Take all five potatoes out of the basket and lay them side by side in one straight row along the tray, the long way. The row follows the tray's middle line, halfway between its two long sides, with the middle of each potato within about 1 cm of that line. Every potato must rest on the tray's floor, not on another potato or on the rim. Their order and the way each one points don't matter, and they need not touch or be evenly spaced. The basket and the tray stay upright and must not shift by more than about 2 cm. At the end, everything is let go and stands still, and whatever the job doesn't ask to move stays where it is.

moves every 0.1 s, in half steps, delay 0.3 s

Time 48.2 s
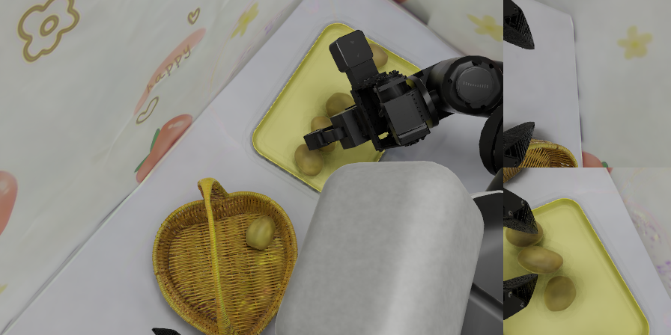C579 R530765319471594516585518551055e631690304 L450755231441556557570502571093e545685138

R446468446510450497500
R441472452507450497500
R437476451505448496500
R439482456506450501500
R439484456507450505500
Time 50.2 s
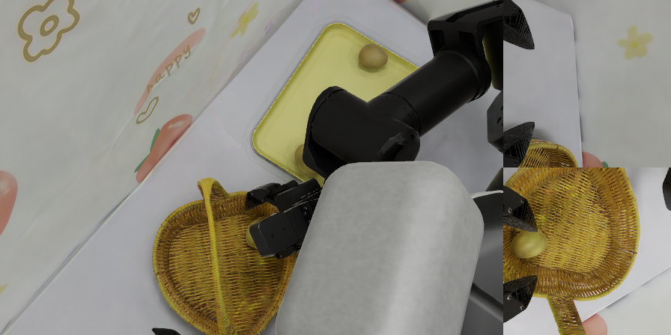C579 R500761277450586494458482589059e588699330 L450755231441556557570502571093e545685138

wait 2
R502506499500498497500
R503512495501494494500
R504516489499488486500
R503518487496484480500e434490520
R494516492496482480500e423478529
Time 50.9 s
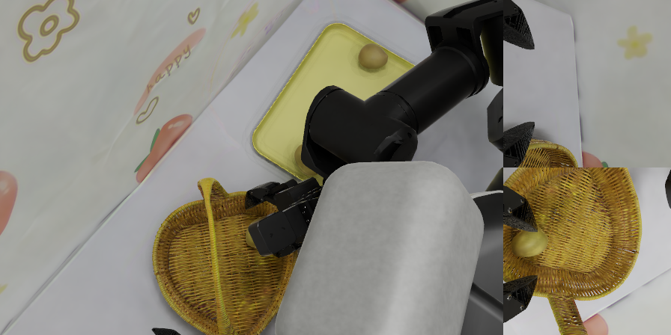C579 R501762278451587494456482588059e586698332 L450755231441556557570502571093e545685138

R496522501500478477500
R495522497500486484500
R493522498501494494500
R501526494e479478519
R499524498e479474522
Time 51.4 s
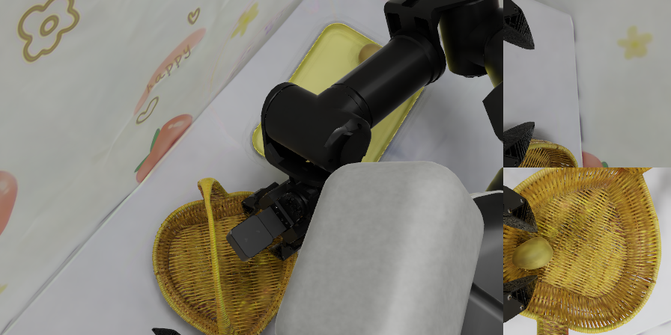C579 R502767275470594485441494580059e572696335 L450755231441556557570502571093e545685138

R501524507
R500522503
R500516500
R500510497e486488508
R499506498500500500460e488486510
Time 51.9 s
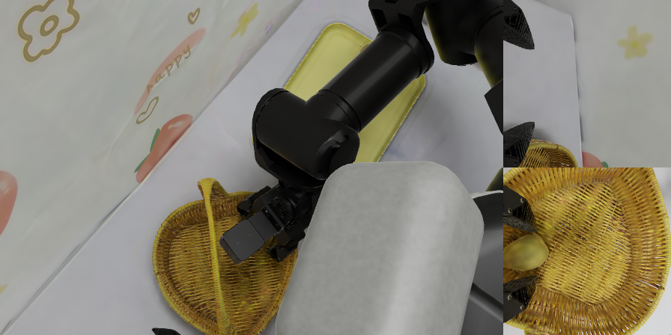C579 R501773274472595485439495579059e568693338 L450755231441556557570502571093e545685138

R501504504502500499460
R501500502502500499460
R501500502500500500460
R500500500500500500460
R500500500500500500460
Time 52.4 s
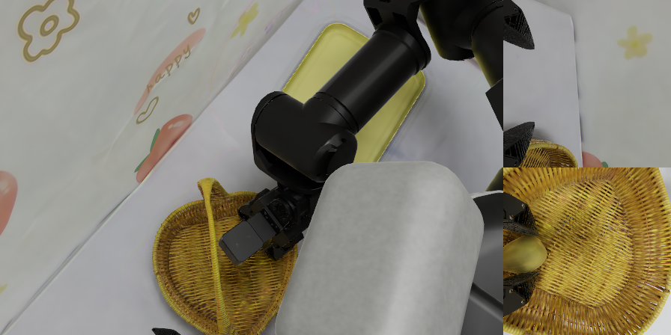C579 R501775274472595485439495579049e566691339 L450755231441556557570502571093e545685138

hold
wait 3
R502488499498500501490
R504476499498502504490
R498458501499508511490
R497446500494512515490
